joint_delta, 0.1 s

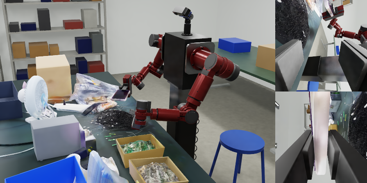R joints 100 -59 39 91 -19 19 -44, 366 -191 173, 53 85 -4, -4 -3 -100, 14. L joints -118 -88 103 -71 -85 98 10, 393 170 171, -30 -93 -22, -33 -12 94, 44. Camera 945 1676 884, -32 -88 -34, -94 34 0

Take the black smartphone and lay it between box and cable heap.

R607502410439508575544486 L513473486545467503461499
